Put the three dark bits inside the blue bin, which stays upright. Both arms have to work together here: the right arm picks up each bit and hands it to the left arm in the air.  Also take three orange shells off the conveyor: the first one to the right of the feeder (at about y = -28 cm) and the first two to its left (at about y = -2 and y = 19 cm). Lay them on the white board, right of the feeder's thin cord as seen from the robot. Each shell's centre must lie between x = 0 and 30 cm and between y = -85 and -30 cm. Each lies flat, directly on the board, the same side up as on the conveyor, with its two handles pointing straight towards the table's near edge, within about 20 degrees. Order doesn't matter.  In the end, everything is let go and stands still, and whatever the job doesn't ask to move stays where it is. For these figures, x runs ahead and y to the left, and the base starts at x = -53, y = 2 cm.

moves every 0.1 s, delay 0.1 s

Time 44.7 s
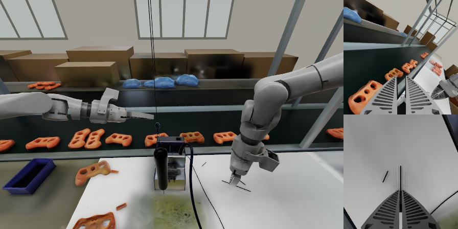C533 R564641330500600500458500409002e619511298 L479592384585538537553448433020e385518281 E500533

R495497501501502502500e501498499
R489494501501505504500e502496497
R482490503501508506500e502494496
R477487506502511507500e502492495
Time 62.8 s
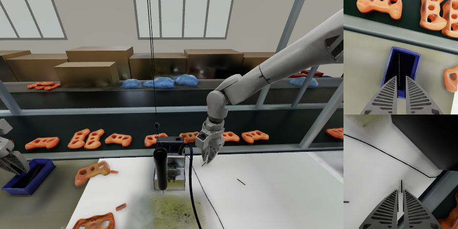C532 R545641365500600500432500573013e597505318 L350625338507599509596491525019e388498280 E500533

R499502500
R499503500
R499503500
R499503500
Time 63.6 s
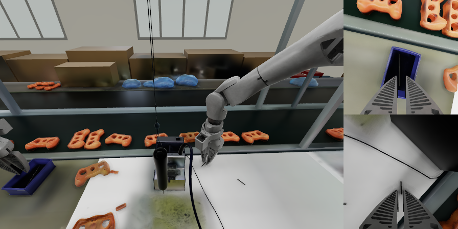C532 R544643365500600500432500573013e597507319 L350625338507599509596491525019e388498280 E500533

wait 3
R499501500
hold
R500501500
R500501501
R501501501500499500495
R501502501500499500495
R500502500500499500495
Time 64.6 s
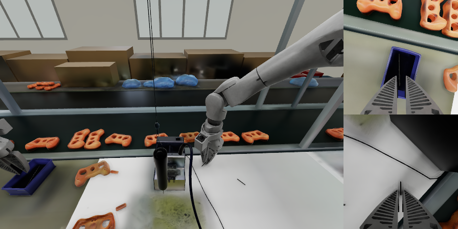C532 R544643365500600500432500573007e596507319 L350625338507599509596491525019e388498280 E500533

hold
R500496499
R500492499
R503488497
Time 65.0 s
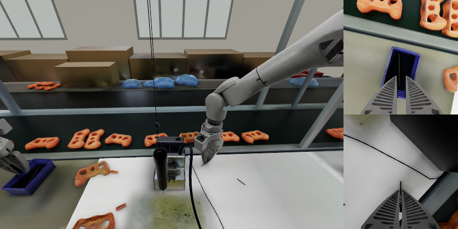C532 R544643365500600500432499573002e597507319 L350625338507599509596491525019e388498280 E500533

R505487493
R505491494
R504496497
R503499499
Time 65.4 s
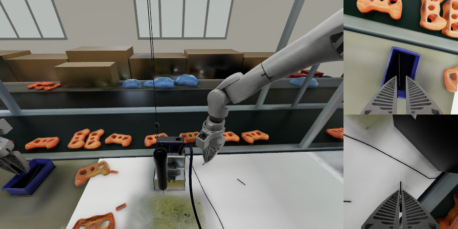C532 R544639364499600501431499573002e598504317 L350625338507599509596491525019e388498280 E500533

R503500498
R502500499
R502500499
hold
R503493501500499500500e504496497
R507476505503496502500e515486487
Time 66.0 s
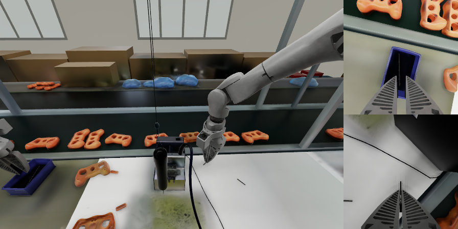C532 R545639364500600500431500573002e600503316 L350625338507599509596491525019e388498280 E500533

R510454508507491505500e529474473
R509435505509487508500e540469458
R502423500511483510500e545471447
R495420491513480510500e545479440
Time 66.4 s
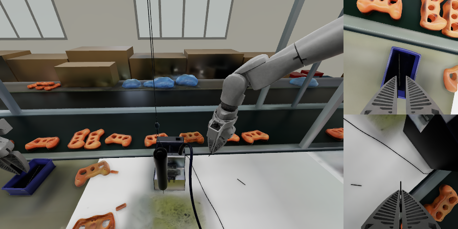C532 R549620365492599508422489561002e610495305 L350625338507599509596491525019e388498280 E500533

R488425484514479510500e541490440
R483435480514480509500e534500446
R482449482512483507500e525506458
R486467488508489504500e514506475
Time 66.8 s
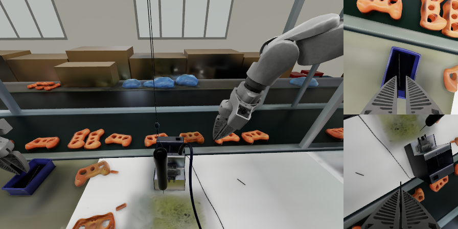C532 R545594358476595520411470534002e625491285 L350625338507599509596491525019e388498280 E500533

R494485495504495502500e506503489
R499496499
hold
hold
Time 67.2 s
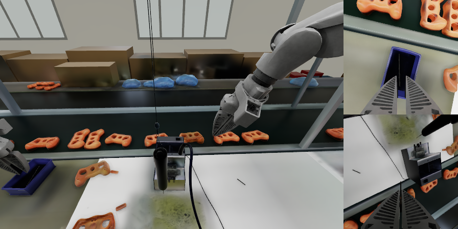C532 R543588355472593523410466526002e628492279 L350625338507599509596491525019e388498280 E500533

hold
L505498506e502499504
L521493521502504498500e505495508
L545485541505508494500e510489514
L571477558508512491500e516484520
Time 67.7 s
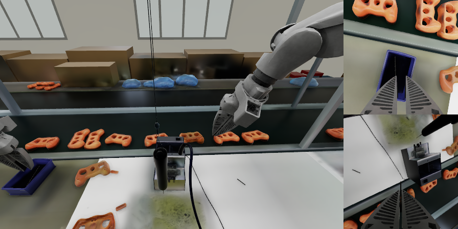C532 R543588356472593524409466526002e628492279 L355623344509599511597489522019e390496282 E500533

L595471566509515488500e522480524
L618467565509518486500e528479529
L639465557508520484500e534479532
L656465542505521482500e540480533
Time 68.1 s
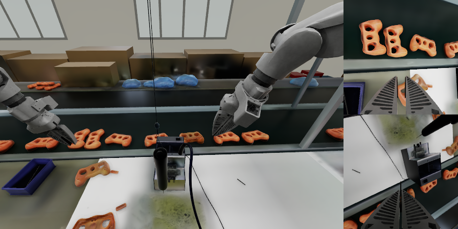C532 R543588356472593524409466526002e628492279 L396611369530593519595469500019e398489291 E500533

L597481520502514489500e526490522
L601485506500513488500e529492521
L639478497499516482500e540490526
L603483495499512487500e530492519
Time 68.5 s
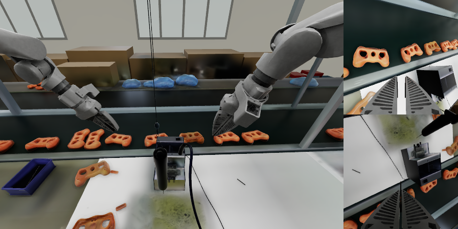C532 R542588356472593524409466526002e628492279 L444600378553584514584450479019e410484301 E500533

L598487483497512488500e532495517
L626481470495513483500e541496520
L642479454492515481500e550496521
L621485447491513484500e548500518
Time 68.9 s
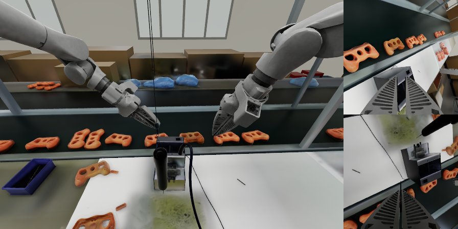C532 R543588356472593524409466526002e628492279 L492591371572569499566432469019e425481309 E500533

L600489448491510487500e543502514
L579492453491507490500e536503510
L557494463493505492500e527504507
L534497477496503495500e516503504
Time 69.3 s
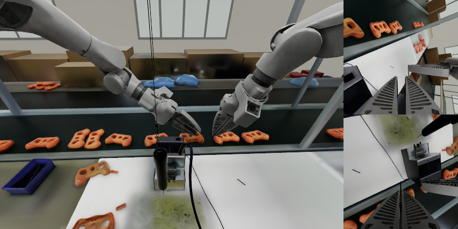C532 R543588356472593524409466526002e628492279 L529586353582555483549418470019e440481314 E500533

L515499490498502498500e507502502
L505500497
L502500499
L501501498
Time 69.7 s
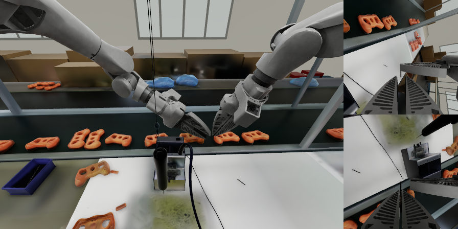C532 R543588356472593524409466526002e628492279 L535585350583552480546416471019e444482315 E500533

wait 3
L506504497500500500496
L510507496
L512506498
L510505499
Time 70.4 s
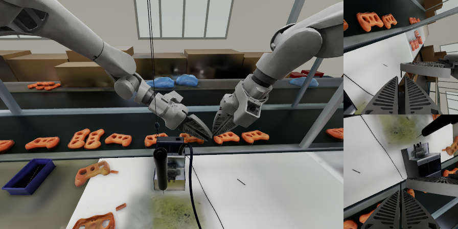C532 R543588356472593524409466526002e628492279 L537587348583552479546416471015e445482315 E500533

L508504499
L507503499
L506503499
L506503500e496504502
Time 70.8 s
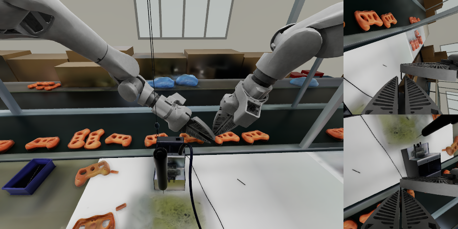C532 R543588356472593524409466526002e628492279 L540589348583552479546416471015e446483316 E500533

L506503500e495505502
L504503500
L502502500500499500495
L501501500500499500495
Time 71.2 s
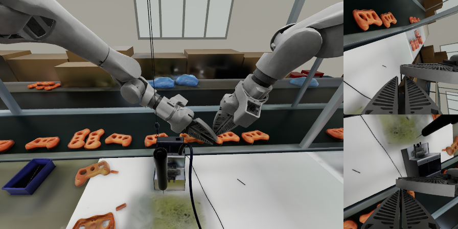C532 R543588356472593524409466526002e628492279 L542590347583552479546416471015e445485317 E500533

L501499501500499500495
L501498503500499499495
L501498503500499499495
L500499503
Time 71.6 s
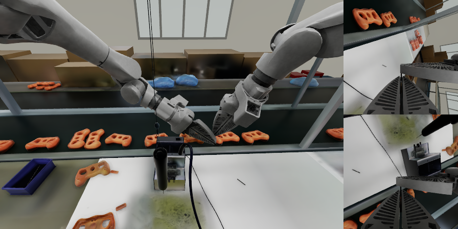C532 R543588356472593524409466526002e628492279 L542590347583552479546416472003e445485316 E500533

L500499502
L500499502
L500499502
L500499502
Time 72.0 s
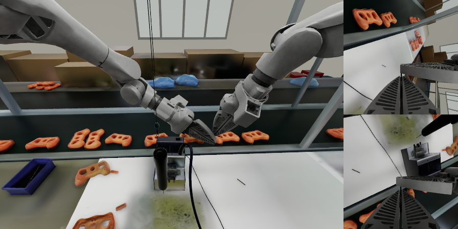C532 R543588356472593524409466526002e628492279 L542590347583552480546416472002e445485317 E500533

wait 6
R500501499499500500512
R500501499499500500512
R500501499499500500508
L500501498
L500501498
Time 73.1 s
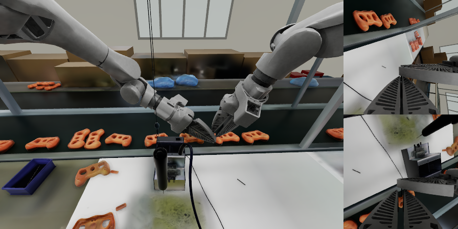C532 R543588356472593523409466526012e628492280 L542590348584551480545415472002e444485316 E500533

L500501498
R502494499
R503489497
R504485498
R504485498
R503490499e504506495
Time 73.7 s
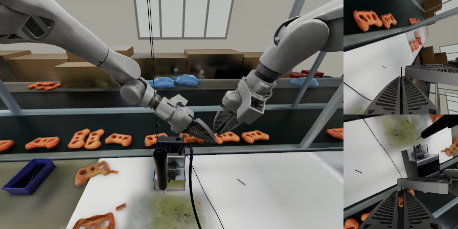C532 R544584354472593523409467526012e629492278 L542590348584551480545415472002e445485316 E500533

R502496500e503506498
hold
hold
hold
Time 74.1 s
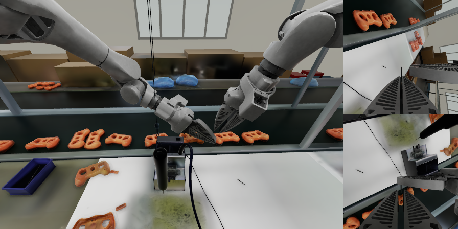C532 R544582354472593523410466526012e629493277 L542590347583551480545415472002e444485316 E500533

L494501504501500501500e499500500
L480503515503499503500e492499499
L457505531506498506500e481498496
L433507545508495509500e470498494
L410510555510492511500e461497490
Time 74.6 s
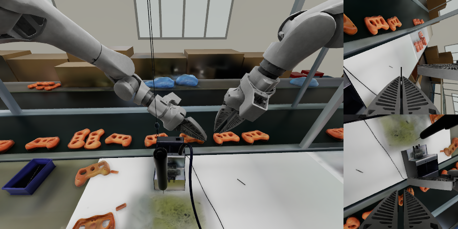C532 R544583354472593523409466526012e629493277 L531592354580558484551420468002e439484315 E500533

L388512559511490514500e455498486
L367515557510488517500e451501481
L348517548508485519500e448504477
L403510527504489511500e467503484
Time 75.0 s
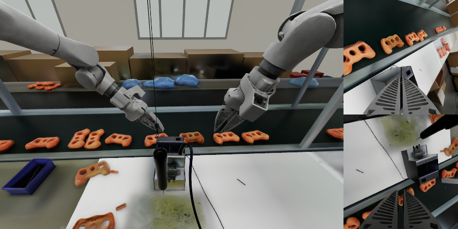C532 R544583354472593523409466526012e629493277 L483599374566575502572439467002e423484310 E500533

L397511516502488511500e468505482
L355520507501484517500e460509475
L393514503501487512500e470507480
L396515489499486511500e471508478
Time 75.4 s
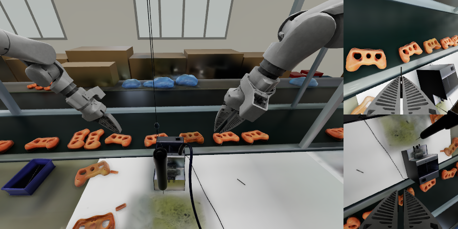C532 R544583354472593523409466526012e629493277 L440606379549586513586454478002e410486303 E500533

L364523471497482516500e466513472
L400519474497486511500e475511479
L413516467496487509500e478512479
L394522448493484512500e475516475
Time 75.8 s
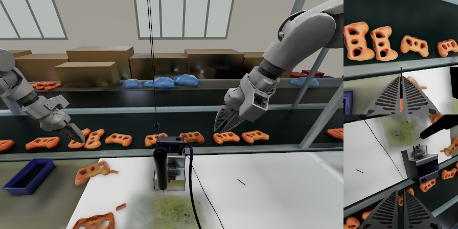C532 R544583354472593523409466526012e629493277 L398614370530594517595470497002e399490294 E500533

L388528430491482512500e474519472
L414524434492485509500e480517475
L441518448494488506500e486513481
L466511466496492503500e492508488
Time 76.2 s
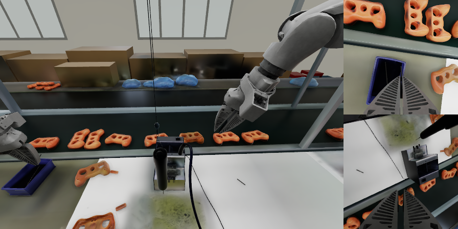C532 R544583354472593523409466526012e629493277 L356624344511599510597487521002e390497284 E500533

L486504486498497501500e496504495
L497500497
L499502498
L498501498
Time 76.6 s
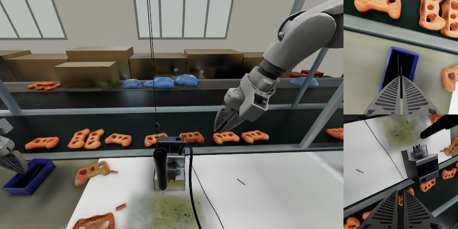C532 R544583354472593523409466526012e629493277 L351625339509599508596489525002e389499282 E500533

hold
L498500500
hold
hold
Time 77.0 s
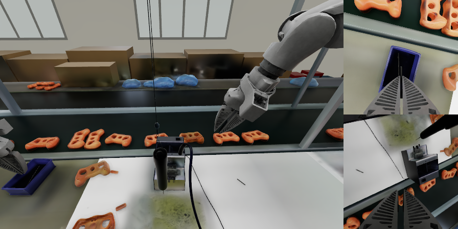C532 R544583354472593523409466526012e629493277 L350626338509599507596490525002e389500282 E500533

L499512501e499505502
L500534501e501515510
L501543497e502518513
L500526495e502511508
L501509498
